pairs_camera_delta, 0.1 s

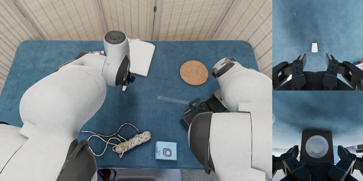R 265 145 821, -68 64 36, 54 77 -33, 85. L -66 -48 861, 0 38 92, -97 -24 10, 44. Camera 857, -1 -38 -92

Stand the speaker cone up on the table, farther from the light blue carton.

R: position x=-1 y=+0 z=+1 rotation rx=+0.0 ry=-0.2 rz=-0.3 grip=-40 | L: position x=+1 y=+7 z=+20 rotation rx=+0.0 ry=+0.3 rz=-0.2 grip=+1
